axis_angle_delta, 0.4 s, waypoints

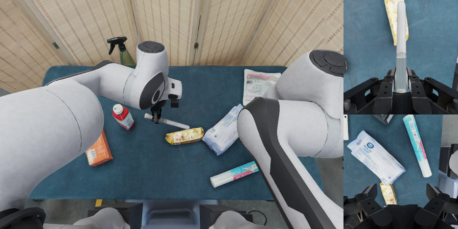R 324 -255 310, -3 3 -100, -100 2 3, 85. L 409 54 190, -21 2 -98, -98 0 21, 17. Camera 135 -16 879, 39 2 -92, 2 -100 -1

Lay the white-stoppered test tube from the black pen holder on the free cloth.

left position: -11.6 0.6 -4.0; rotation: -0.52 -0.06 -0.85 29.1; gripper: 0.0
